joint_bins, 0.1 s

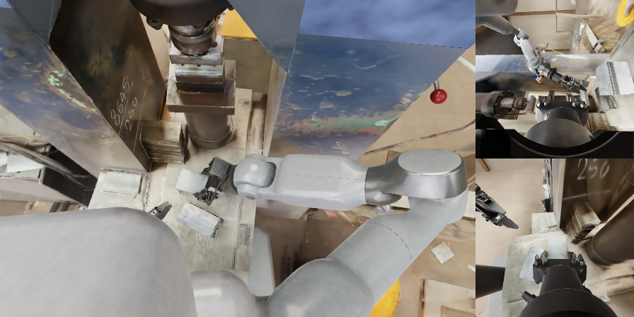R joints 1 35 -80 112 59 -28 3, 349 -48 132, 19 49 -85, 93 -37 -1, 65. L joints 82 -37 17 -106 73 5 -37, 268 29 245, 61 -79 1, 0 -1 -100, 44. Camera 73 -137 1192, 31 -3 -95, -9 -100 0

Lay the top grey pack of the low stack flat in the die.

129 126 129 130 129 128 128 68 128 128 128 128 128 128 128 126
